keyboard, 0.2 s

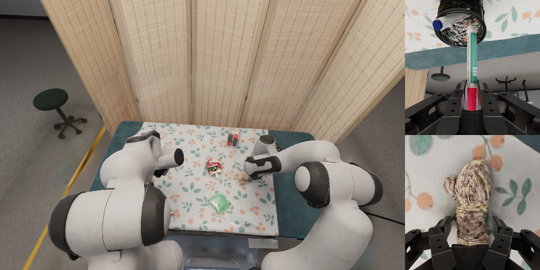R 329 1041 576, 1 100 0, 36 0 -93, 58. L -313 872 539, -74 61 29, -37 0 -93, 15. Camera 1068, 2 77 64, 100 -3 0

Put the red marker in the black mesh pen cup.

R> r18 s4 z6 L> d7 f30 s2 x15
